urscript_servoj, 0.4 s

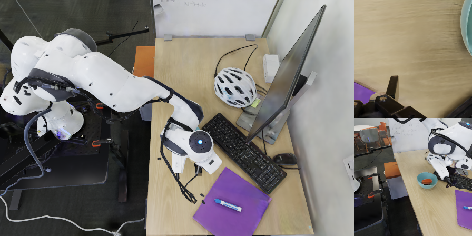R joints -24 36 -1 -100 14 136 -30, 616 -257 132, 7 13 -99, 9 99 14, 87. Camera 497 -539 1104, 4 45 -89, 100 -8 0
servoj([-0.4174, 0.6197, -0.0221, -1.7527, 0.2364, 2.3712, -0.5296])
rq_move(1)

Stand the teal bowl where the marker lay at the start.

servoj([-0.4167, 0.6260, 0.0247, -1.8913, 0.2423, 2.4389, -0.5977])
